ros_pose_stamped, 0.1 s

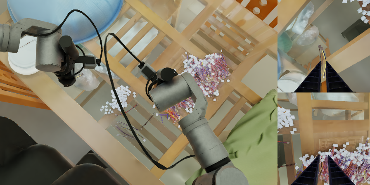R 436 91 83, 19 29 -94, 98 -5 19, 21. L 233 372 90, 0 0 -100, -64 -77 0, 12. Camera 200 -2 996, 17 15 -97, 67 -74 0
right_pose: {position: {x: 0.4360, y: 0.0910, z: 0.0827}, orientation: {x: -0.702, y: -0.690, z: -0.172, w: 0.036}}
right_gripper: {position: 0.0209}
left_pose: {position: {x: 0.2330, y: 0.3716, z: 0.0902}, orientation: {x: -0.940, y: 0.341, z: -0.002, w: 0.000}}
left_gripper: {position: 0.0124}

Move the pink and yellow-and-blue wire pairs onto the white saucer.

right_pose: {position: {x: 0.4252, y: 0.0983, z: 0.0788}, orientation: {x: -0.701, y: -0.691, z: -0.170, w: 0.054}}
right_gripper: {position: 0.0216}
left_pose: {position: {x: 0.2305, y: 0.4077, z: 0.0902}, orientation: {x: -0.951, y: 0.308, z: 0.003, w: 0.003}}
left_gripper: {position: 0.0000}
